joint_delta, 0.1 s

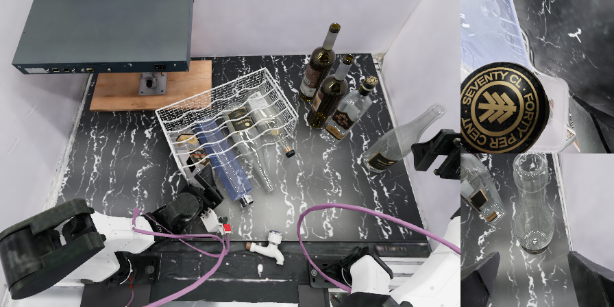R joints -50 55 55 -32 -41 -21, 253 -450 261, 91 -8 -41, -9 -100 0, 76. L joints -56 89 12 44 -20 98, 257 90 46, 74 -46 -49, -23 52 -82, 75. Camera -9 -7 789, 42 2 -91, 1 -100 -2

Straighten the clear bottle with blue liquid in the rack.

R500500500500500500501 L490455480464483495502
